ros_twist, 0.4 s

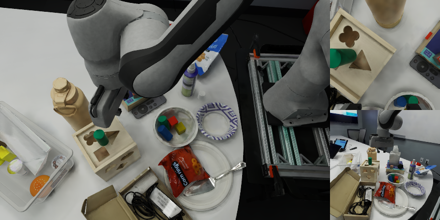R 537 135 247, -5 9 -99, -24 -97 -8, 41. Camera 410 420 777, 2 -45 -89, -100 -5 1

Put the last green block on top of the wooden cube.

twist: {linear: {x: -0.118, y: -0.092, z: -0.187}, angular: {x: 0.28, y: 0.26, z: -0.35}}
gripper: {position: 0.043}
